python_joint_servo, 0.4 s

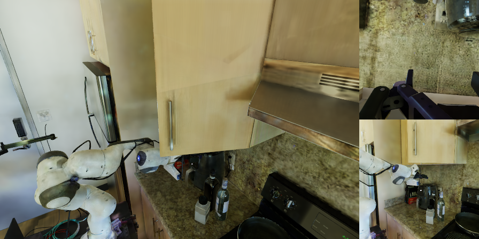R joints 36 -39 -38 -152 22 195 -49, 560 -81 445, 95 10 -31, -12 99 -7, 78. Camera 78 -812 1056, 41 81 -42, 89 -46 0
arm.servo_j([0.635, -0.682, -0.670, -2.659, 0.378, 3.404, -0.852])
arm.gripper.move(0.078)

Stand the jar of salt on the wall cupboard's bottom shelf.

arm.servo_j([0.773, -0.857, -0.923, -2.784, 0.246, 3.472, -0.969])
